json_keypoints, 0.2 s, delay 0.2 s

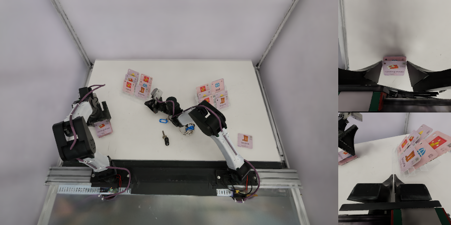R 406 161 39, 45 89 -5, 89 -45 2, 0. L 282 405 35, 29 13 -95, 41 -91 0, 78. Camera -179 11 941, 50 2 -87, 2 -100 -1
{"right": {"points": [351.9, 54.5, 45.3, 397.2, 165.9, 38.9, 415.0, 156.9, 39.2]}, "left": {"points": [247.0, 389.4, 149.0, 301.8, 360.5, 35.2, 261.9, 449.8, 35.3]}}

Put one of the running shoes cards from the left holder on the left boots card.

{"right": {"points": [348.0, 55.2, 34.6, 392.0, 166.6, 22.6, 409.9, 157.7, 22.6]}, "left": {"points": [246.5, 387.9, 149.1, 299.3, 360.6, 35.0, 261.7, 445.6, 35.1]}}
